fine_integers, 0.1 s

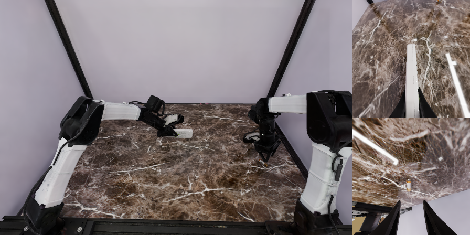R 286 -400 51, -27 -24 -93, 66 -75 1, 43. L 426 10 45, 8 -72 -68, -99 -1 -11, 17. Camera -176 -18 657, 77 3 -64, 3 -100 -1
28617,-39954,5109,27744,10389,-5135,4261,42556,968,4537,17452,-18035,8612,1737

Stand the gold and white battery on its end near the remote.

28510,-39859,4823,27800,10427,-5249,4195,41183,688,3120,17154,-17550,7792,0
